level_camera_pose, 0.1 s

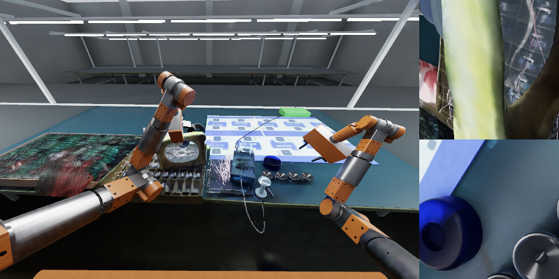R 510 447 537, 0 86 50, 53 43 -73, 73. L -139 318 520, -9 86 50, 15 51 -85, 88. Base. Camera 612, 0 56 83, 100 0 0
R628612384500586550553543427073 L465580380491586550515551415088 B500500500

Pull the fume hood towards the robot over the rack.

done
